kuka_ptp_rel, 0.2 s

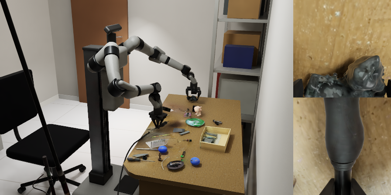R joints -38 39 -67 -117 18 82 -23, 335 -89 29, 0 0 -100, 94 -33 1, 13. L joints -35 58 -39 -63 -15 -1 -65, 431 496 27, -1 -2 -100, -97 -24 1, 72. Camera 851 -1642 821, -33 88 -34, 93 36 0

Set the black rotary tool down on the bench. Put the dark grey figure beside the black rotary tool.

R: PTP_REL {A1 -1.33, A2 0.70, A3 0.94, A4 -2.74, A5 1.50, A6 2.29, A7 -0.25}
R: GRIP(0.0)
L: PTP_REL {A1 -2.30, A2 3.75, A3 -2.02, A4 -4.50, A5 2.92, A6 1.78, A7 -1.32}
L: GRIP(31.1)
